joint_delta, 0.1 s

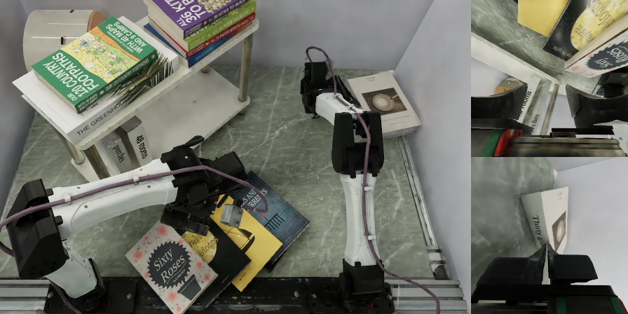R joints 6 147 111 -10 56 -34, 569 -404 43, 45 -80 -41, -4 -47 88, 0. L joints -61 91 77 -71 -19 44, 195 102 160, 33 6 -94, -92 27 -30, 85. Camera -180 6 957, 52 -4 -86, -1 -100 4

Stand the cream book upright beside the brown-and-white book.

R474520493521499468500 L500500500500500500501
